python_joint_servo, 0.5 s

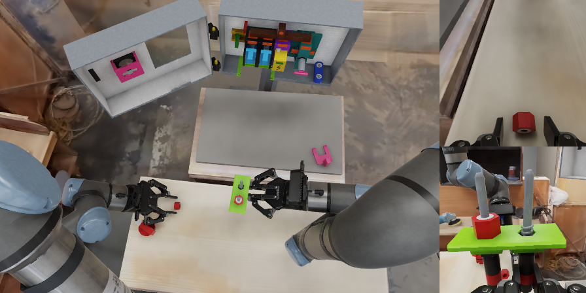R joints -55 -147 -121 67 138 -17, 429 55 945, 9 97 -24, 100 -9 1, 16. L joints -52 -131 -133 -39 52 139, 410 270 776, 4 -75 -66, -100 -2 -3, 46. Camera 247 80 1769, 35 5 -94, 5 -100 -3
right.servo_j([-0.954, -2.566, -2.118, 1.177, 2.402, -0.290])
right.gripper.move(0.016)
left.servo_j([-0.913, -2.286, -2.321, -0.680, 0.909, 2.424])
left.gripper.move(0.046)

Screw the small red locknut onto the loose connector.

right.gripper.move(0.000)
left.servo_j([-0.928, -2.308, -2.328, -0.640, 0.900, 2.407])
left.gripper.move(0.006)
